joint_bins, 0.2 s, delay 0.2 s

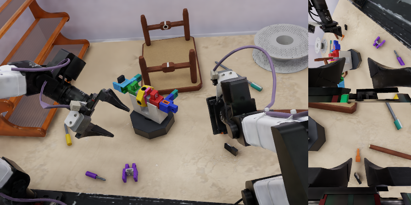R joints 17 63 18 7 -1 0, 268 -220 45, 73 23 -64, 30 -95 0, 41. L joints -31 75 48 -38 53 102, 190 57 137, -21 -81 -55, -64 54 -55, 77. Camera -250 -196 701, 65 21 -73, 14 -98 -16

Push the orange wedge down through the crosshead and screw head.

128 134 125 137 128 128 115 128 128 128 128 128 128 222
